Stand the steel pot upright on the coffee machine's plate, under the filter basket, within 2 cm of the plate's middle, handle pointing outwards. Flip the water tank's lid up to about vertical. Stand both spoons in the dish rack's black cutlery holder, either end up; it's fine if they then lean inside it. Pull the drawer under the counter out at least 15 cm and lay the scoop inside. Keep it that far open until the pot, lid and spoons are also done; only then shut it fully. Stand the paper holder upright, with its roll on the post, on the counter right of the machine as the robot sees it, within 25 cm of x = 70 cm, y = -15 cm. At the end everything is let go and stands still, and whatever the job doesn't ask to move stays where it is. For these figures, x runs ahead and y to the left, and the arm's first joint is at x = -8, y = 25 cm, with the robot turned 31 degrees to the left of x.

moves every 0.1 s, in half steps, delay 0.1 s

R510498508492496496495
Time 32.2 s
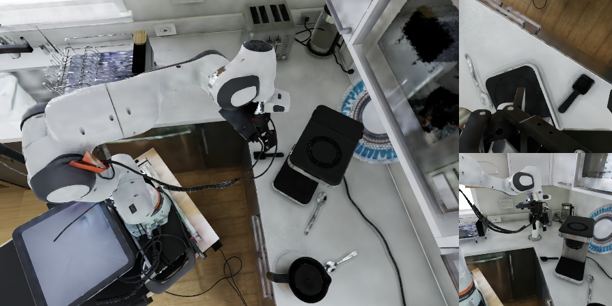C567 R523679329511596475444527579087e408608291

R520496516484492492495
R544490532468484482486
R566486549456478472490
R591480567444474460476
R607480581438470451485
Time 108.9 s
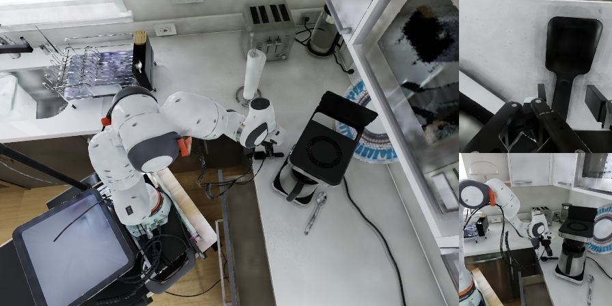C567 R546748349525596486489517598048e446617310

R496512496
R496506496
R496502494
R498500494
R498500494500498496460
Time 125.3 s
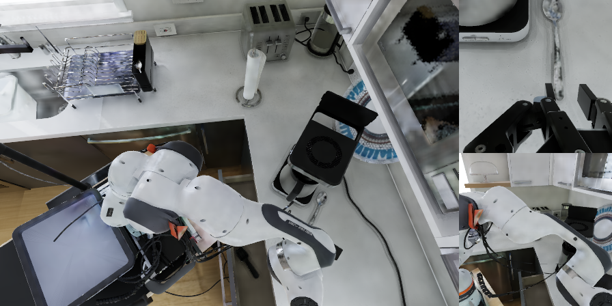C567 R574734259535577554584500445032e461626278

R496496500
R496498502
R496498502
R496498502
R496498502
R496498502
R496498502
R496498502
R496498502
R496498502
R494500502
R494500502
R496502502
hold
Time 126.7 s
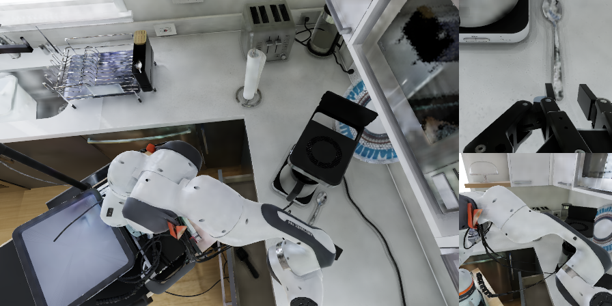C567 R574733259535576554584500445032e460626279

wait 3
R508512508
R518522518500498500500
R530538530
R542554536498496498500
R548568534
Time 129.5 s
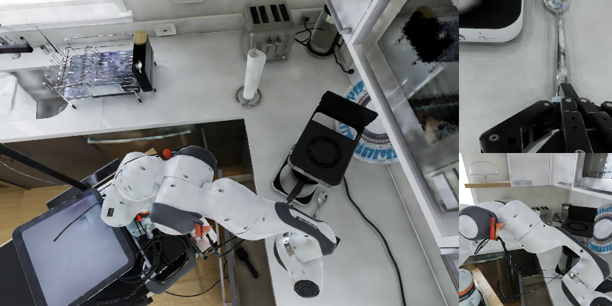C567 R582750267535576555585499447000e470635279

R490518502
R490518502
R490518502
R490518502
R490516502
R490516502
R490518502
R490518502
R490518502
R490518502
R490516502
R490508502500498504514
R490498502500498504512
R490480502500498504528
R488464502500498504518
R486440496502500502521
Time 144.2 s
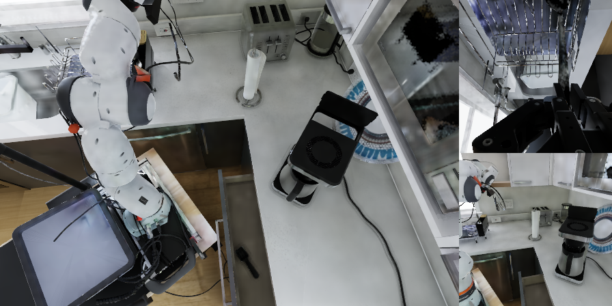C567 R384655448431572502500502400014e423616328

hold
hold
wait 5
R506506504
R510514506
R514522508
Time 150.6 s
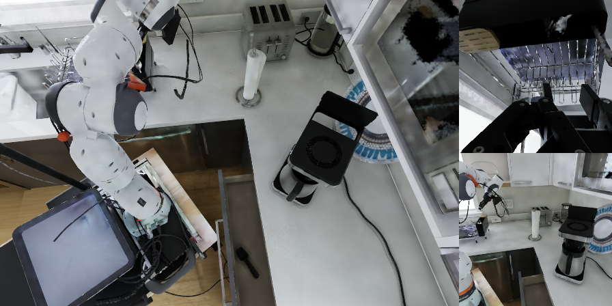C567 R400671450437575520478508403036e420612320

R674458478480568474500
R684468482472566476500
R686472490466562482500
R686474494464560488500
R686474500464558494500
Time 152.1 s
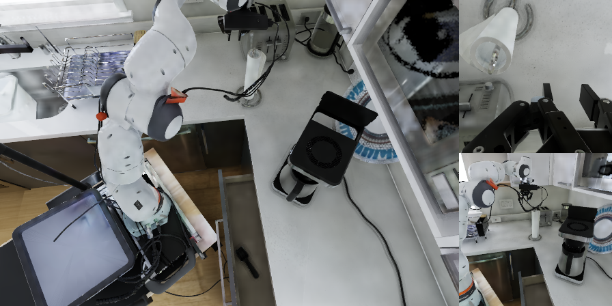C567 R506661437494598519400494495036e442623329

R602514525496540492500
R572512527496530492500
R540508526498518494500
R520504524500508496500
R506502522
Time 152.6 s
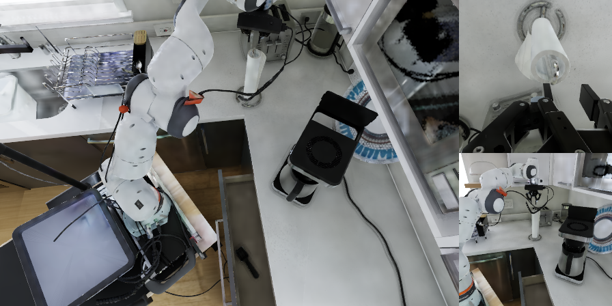C567 R523663437502599517402499519036e451632337

R502502518
R500504514
R500506514
R500508512
R502508510
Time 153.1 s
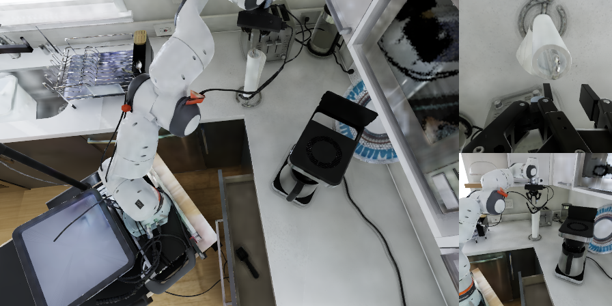C567 R523663439503598517402499519036e451634338

R502504504
hold
hold
R500496496
hold
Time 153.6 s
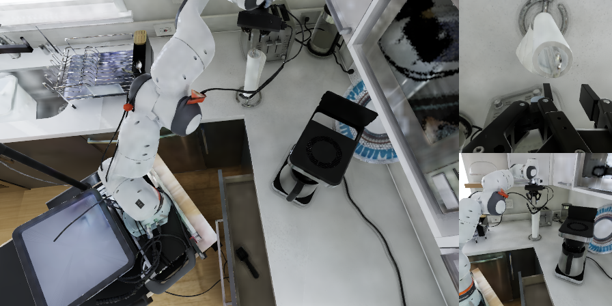C567 R524664440503599517402500519036e452635340

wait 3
R498506496498502500500
R498512492
R498524490500504500500
R498534486500506500500
R498542486500506500500
R496546486
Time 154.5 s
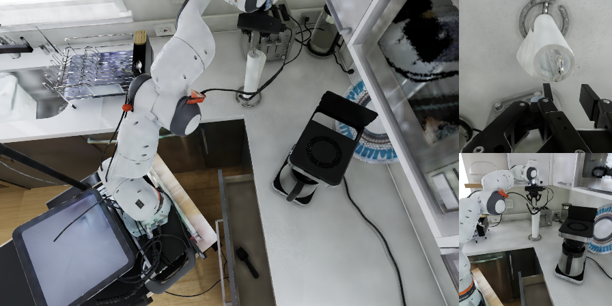C567 R524666439503599516402500520036e451634339

R494544488
R494542490
R492536490
R492530492
R492524492
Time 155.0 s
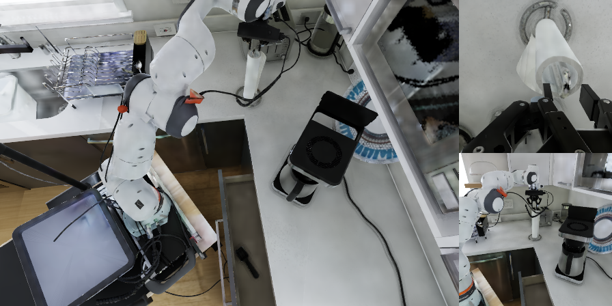C567 R525674439503599515402500521036e450631336

R492518494
R492512494
R492506496
R492502496
R494500498
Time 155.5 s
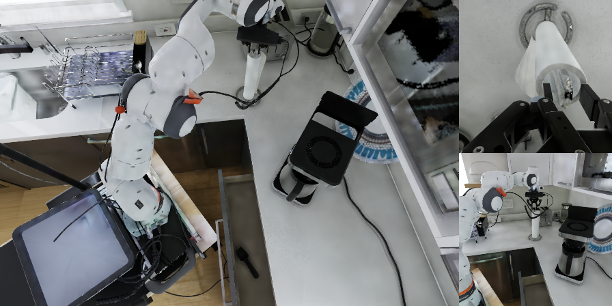C567 R524677438503599514402500522036e449630335

R494500498
R494500498506502500500
R492502498504502502463
R492504496502502502463
R492506498502500502466
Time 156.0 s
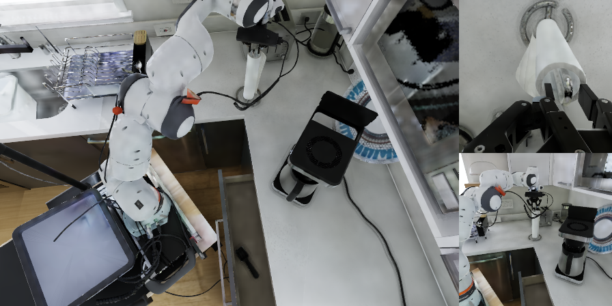C567 R524676438504599516402501522028e448628334

R496506500500500502477
R498504502500500502487
R500504502500500500490
R500504502500500500490
R500504502500500500490
R500504502
R500502502
R500502502
R500502502
R500502502
R500502502
R500502502
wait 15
R500490502
R500476502
R500456502
R500438502
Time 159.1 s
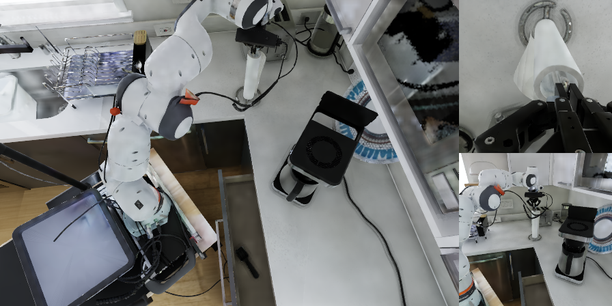C567 R524677438504599517403500523010e447627333

R500416494500496500490
R504398484
R506378458502486498490
R507366434502476498490
R507372406502476498490
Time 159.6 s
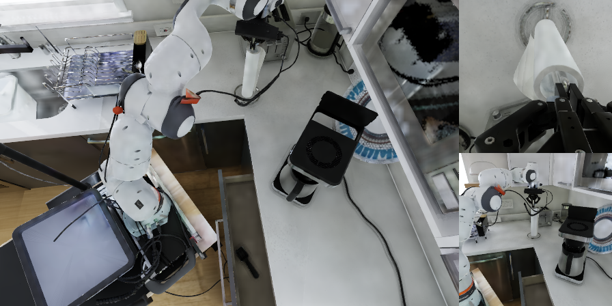C567 R522668436502599515402499520009e448628333

R503384384504482498490
R493398362504492498490
R481412342504502498490
R470426326502510498490
R464436314500514498490
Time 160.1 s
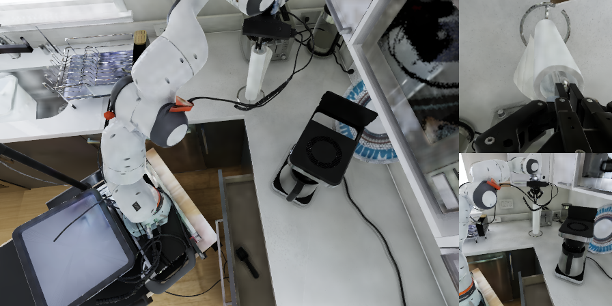C567 R525656420501599516401499514009e446623326

R464446310502520496490
R466452308504522494490
R466456310504526494490
R464458310504526494490
R464460312506528492490
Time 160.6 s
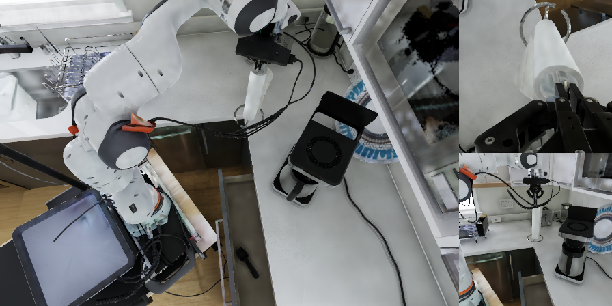C567 R522649386502599514405498530009e428611307

R464460316506530492490
R466462318506530492490
R466462322506532492490
R470464322506534492490
R474466322504536492490
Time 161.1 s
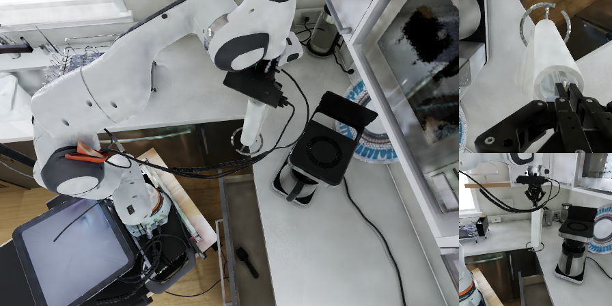C567 R519647356504599513412498547009e413608295

R480466320502538492490
R484468320500538492490
R492470318498540492490
R498472320498542492490
R510474322496544492490
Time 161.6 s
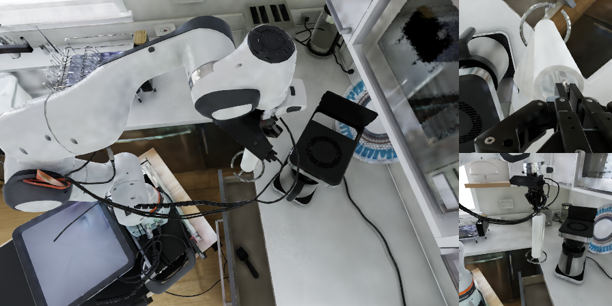C567 R519646321508599514427497568009e400609288

R520476324496546494490
R537480330496548494490
R553484334496550492490
R577490345494552492490
R593492353494552494490
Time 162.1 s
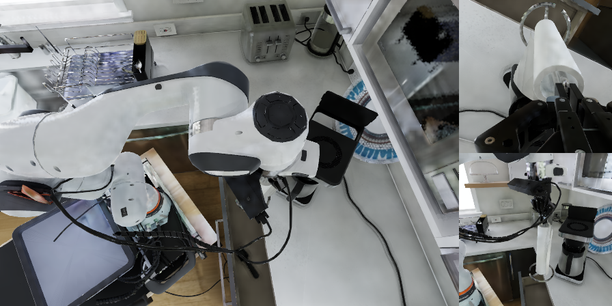C567 R522648292511599511447496585009e398609286

R611494369492552494490
R623494383492550496490
R631494401492548496490
R633494413494544496490
R631492423496542496490
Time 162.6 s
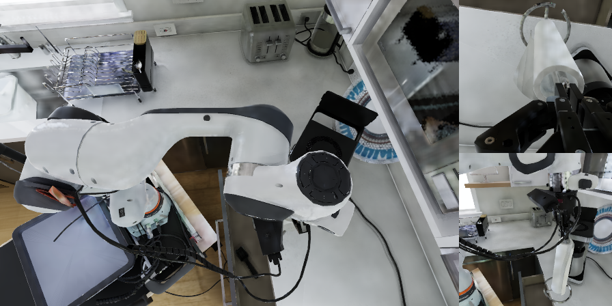C567 R541656268514599505480498598009e414608288

R627488429496540494490
R621486433496536494490
R615484437496534494491
R607484441498532494490
R600484443498530494490
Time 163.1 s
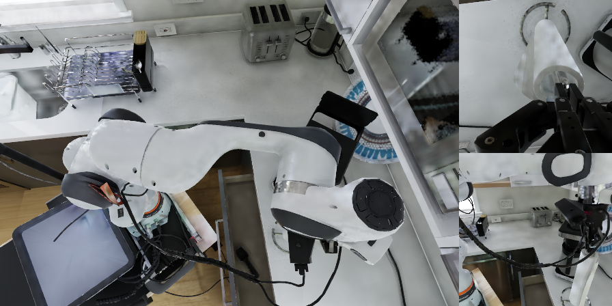C567 R560663257514599501503499600009e435611289

R594484447496528494490
R586484451496524494490
R572484459496520494490
R558482467498516494490
R540472474498510494490
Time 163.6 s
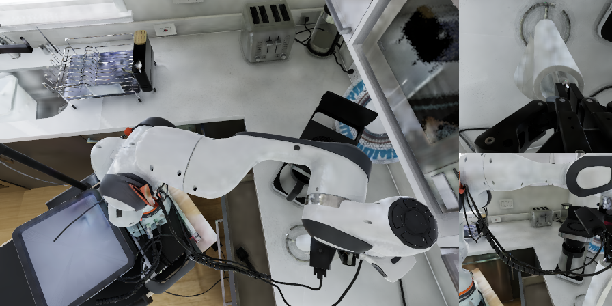C567 R573670250514599498519500598009e450618289

R526462482498504492490
R516454486498502492490
R510450490498500492490
R508450490498500492490
R508452492498500494490
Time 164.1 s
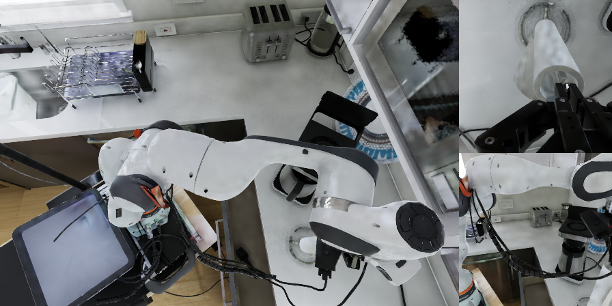C567 R576672249514599497522500598009e454620289

R506458492
R502472496
R496488500
R496500502
R496506502
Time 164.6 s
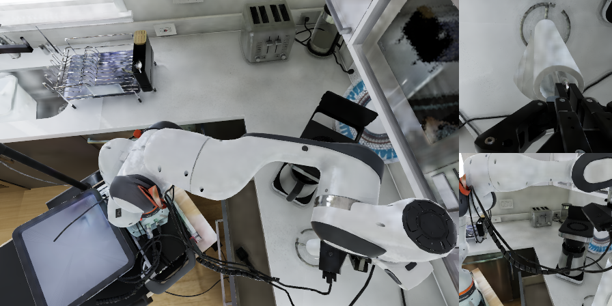C567 R578665247517598496522500597009e454620288

R500508500
R500506500
hold
hold
hold
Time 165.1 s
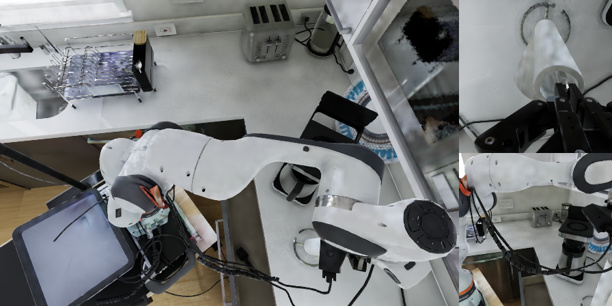C567 R577666247516599496522500597009e455620288

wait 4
R498510500
R498520500
R498534500
R500544500
R502546500
R502544502
R502540504
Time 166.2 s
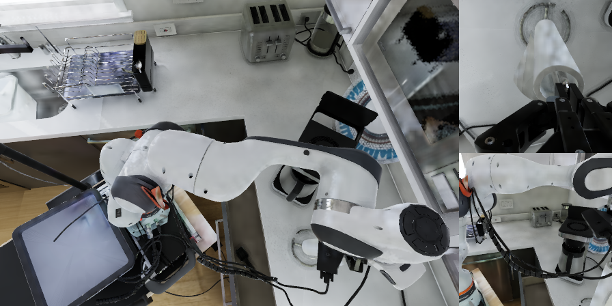C567 R577670247515599496523500597010e455620288

R502534506
R500530508
R500526508
R500520510
R498514510
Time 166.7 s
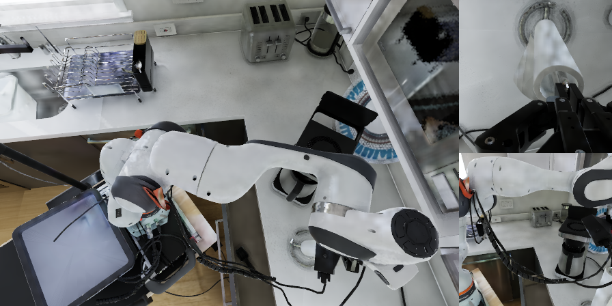C567 R578676246515599496523500597010e455620288

R498508510
R498506510
R498504508500498496524
R498504508500498496524
R496504508500498496523
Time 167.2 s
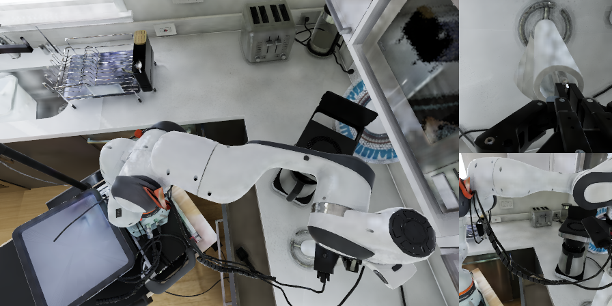C567 R578676246516599496523500597014e454620289

R490510508500498500514
R490516506
R494516502
R498512498
R500506496
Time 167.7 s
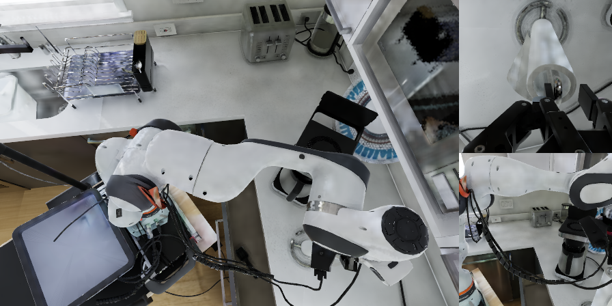C567 R577676248517599497522499598033e452619289

R502500494
R502498494
R502496496
R502496496
R504496498
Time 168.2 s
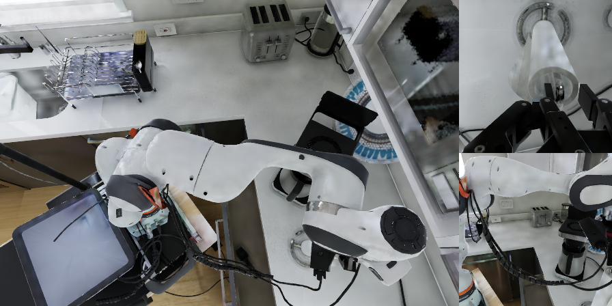C567 R577677248516599497522500598033e452619289

R504496498
R504496498
R504498498
hold
hold
hold
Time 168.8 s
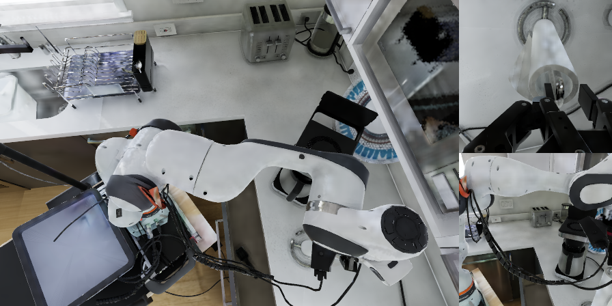C567 R577677248517599496522500598033e452619289

hold
R500488498
R500472500
R498452500
R496440498
R480432494502498504500
R466432490504494506500
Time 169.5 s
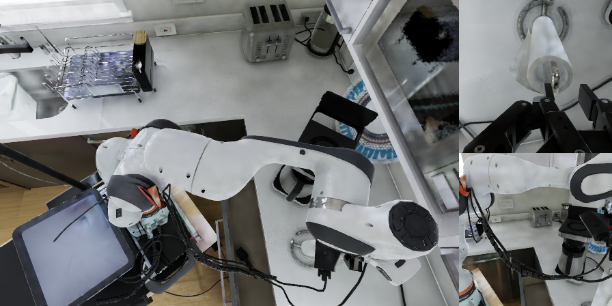C567 R577670248517598496521500598033e452619289

R446436486504488508500
R430440483506482508500
R406464481510476510500
R384486479514472510500
R358522477522466512500
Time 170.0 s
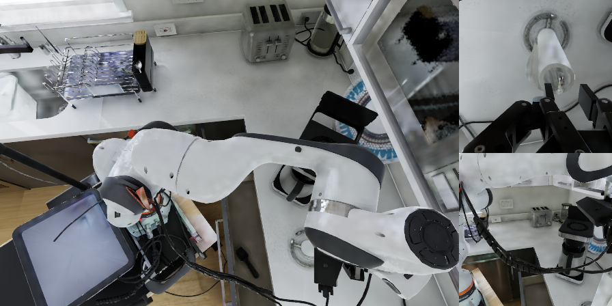C567 R568660244513599498513500599033e449617287

R334554477526462512500
R320582480532460512500
R314596486534460512500
R316606494536460512500
R320612500536460512500
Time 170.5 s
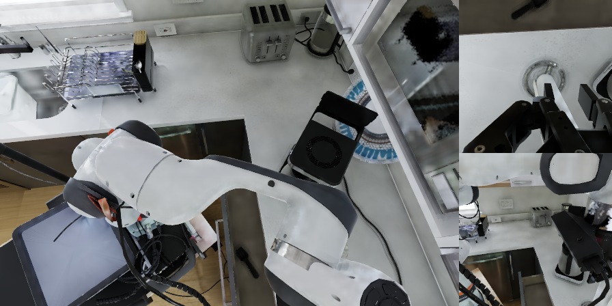C567 R542670234501599511493489599033e437612284

R328618501532464510500
R336622497528468508500
R344628491522474504500
R352634485516478500500
R366642481508484492500
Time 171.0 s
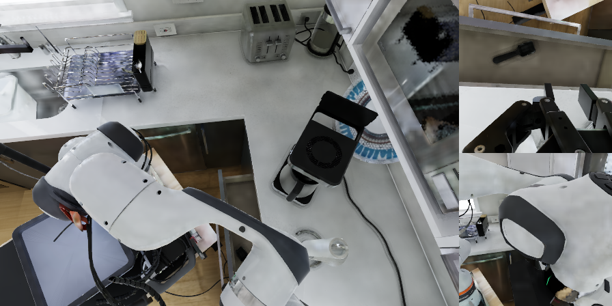C567 R513692229487596525476472593033e427610282

R376648479504490488500
R390654479498496484500
R400656479494502480500
R414656479490508476500
R426654479486512474500
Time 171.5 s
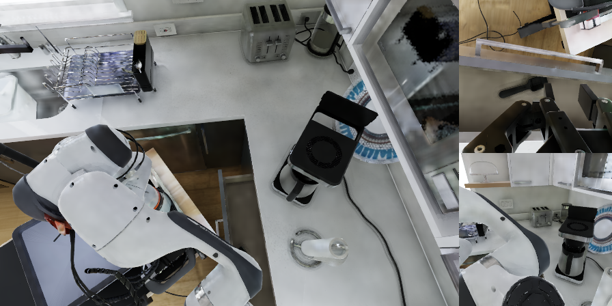C567 R492720219490597524472474592033e420609281

R436652479484516472500
R446650482482518472500
R456646484484520472500
R462644482484520476500
R466628482486516482500
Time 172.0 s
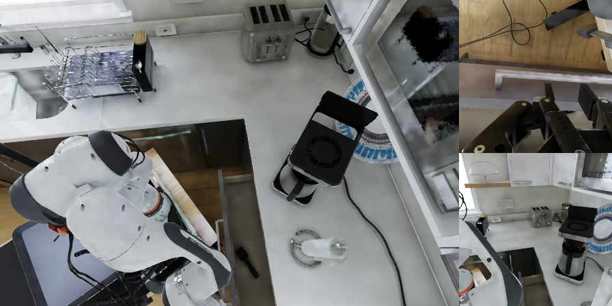C567 R482747213507599513478489597033e422610279

R470614480486514488500
R476600480488512492500
R482590482488510494500
R486584484490508496500
R490578484492508496500
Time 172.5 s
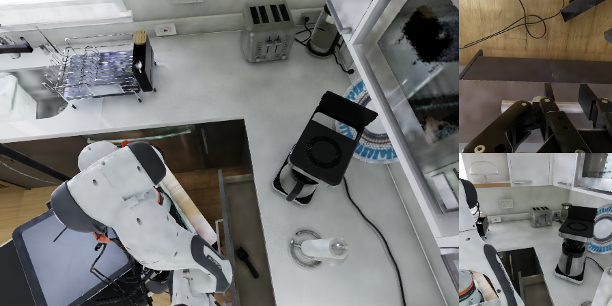C567 R479765210515599506484496599033e437614276

R494564484494506498500
R496550484496506498500
R496530486496504498500
R496514488496504498500
R494504490496504498500
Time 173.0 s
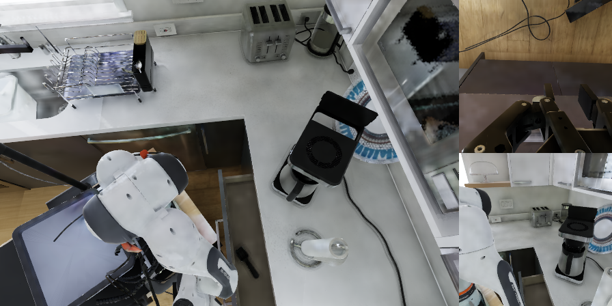C567 R479777209516599504486498599033e449620271

R494498492496504498500
R492496494496504498500
R492498494496504498500
R492498496
R492498500
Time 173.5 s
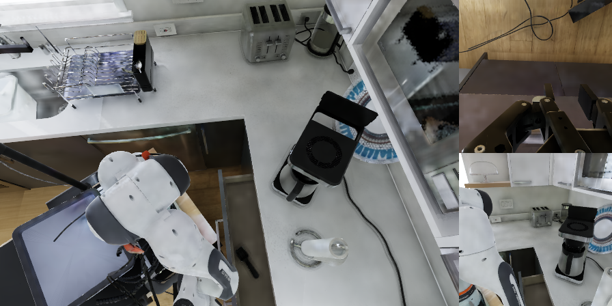C567 R479777208516599503486499599033e450621271

R494498504
R496498506
R498498506
R500498506
R500496504
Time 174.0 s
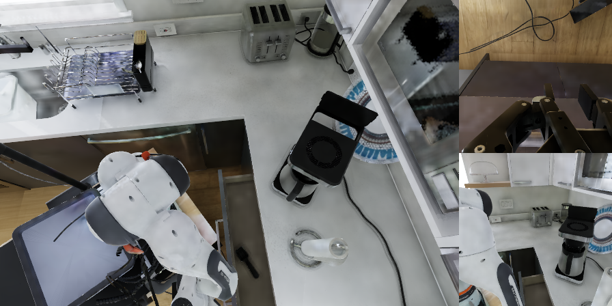C567 R478777208516599502487500599033e450621271

R502496502
R502496502
R502496502
R502496502
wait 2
R512500502
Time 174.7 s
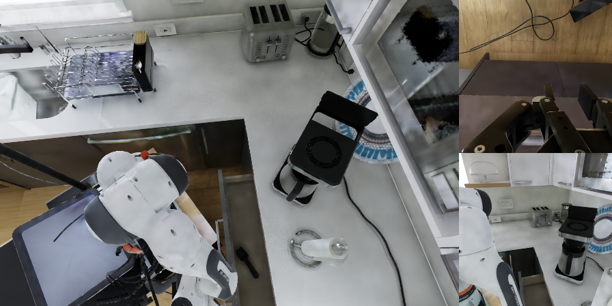C567 R478777208517599502487500599033e449621271

R524500502
R536502504
R546502502
R550502500500504500500
R550504498
